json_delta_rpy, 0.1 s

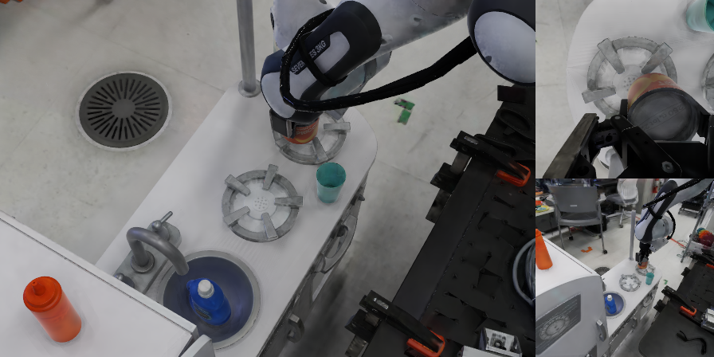R 626 -146 78, -1 0 -100, -3 100 0, 65. Camera 298 439 1103, 26 -39 -88, -83 -56 0

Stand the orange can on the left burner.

{"arm": {"position": {"x": -1.8, "y": 14.6, "z": 0.7}, "rotation": {"roll": 0.2, "pitch": -0.1, "yaw": 0.0}, "grip": 0.29}}
